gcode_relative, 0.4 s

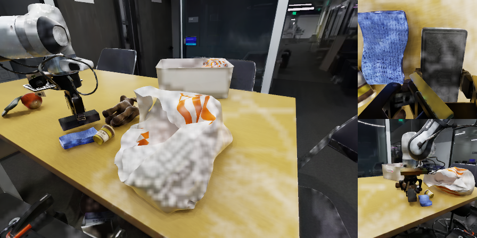R 444 270 46, -1 -5 -100, 42 90 -5, 49. Camera 70 -296 333, 81 37 -46, 41 -91 -1

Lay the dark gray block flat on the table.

G91 G1 X-0.1 Y-0.1 Z-9.1 A0.1 B0.0 C-0.2 S9.2
